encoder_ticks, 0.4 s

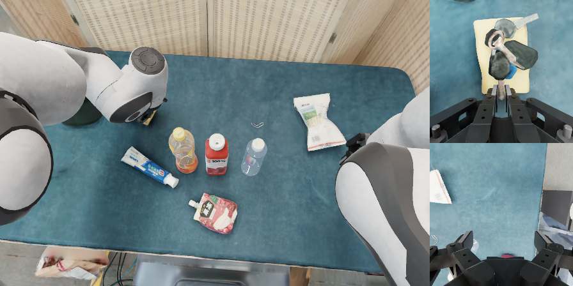R joints 2 -40 -1 -157 -1 117 44, 327 -251 279, 0 0 -100, -100 -3 0, 85. L joints 8 26 -10 -124 44 154 -154, 589 250 54, 18 24 -96, 93 -36 8, 9. Camera 150 2 813, 42 3 -91, 9 -100 0
2067,1593,2032,260,2036,3384,2549,85,2144,2346,1940,636,2550,3797,295,9

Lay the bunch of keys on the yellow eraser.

2067,1593,2032,260,2036,3384,2549,85,2132,2344,1949,632,2536,3807,305,25
